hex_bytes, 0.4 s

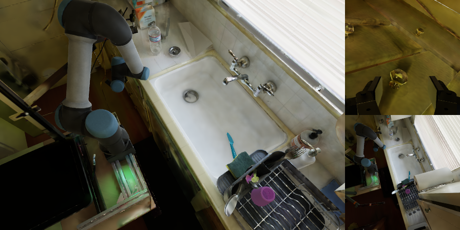R -375 1052 936, -19 50 85, -66 -70 27, 50. Camera 1121, 0 87 48, 100 0 0

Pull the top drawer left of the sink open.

7F27ABA177F77FB7FD924
